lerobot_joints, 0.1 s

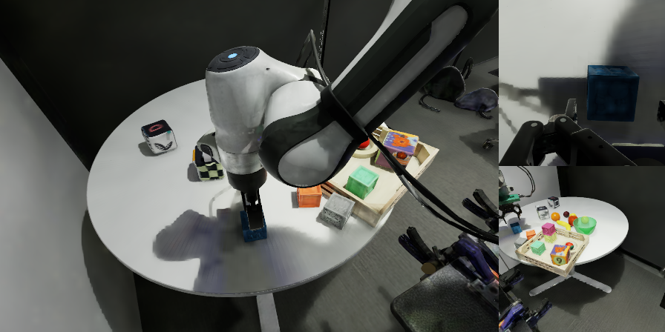R joints 18 39 25 -108 -26 141 -14, 466 420 80, -1 -1 -100, -96 28 0, 80. Camera 163 535 554, 65 -26 -71, -44 -90 -8
{"j1.pos": 18.3, "j2.pos": 39.0, "j3.pos": 24.6, "j4.pos": -107.8, "j5.pos": -25.8, "j6.pos": 141.5, "j7.pos": -14.2, "grip.pos": 91}

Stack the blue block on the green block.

{"j1.pos": 19.3, "j2.pos": 41.7, "j3.pos": 23.2, "j4.pos": -107.1, "j5.pos": -27.2, "j6.pos": 144.0, "j7.pos": -13.2, "grip.pos": 91}
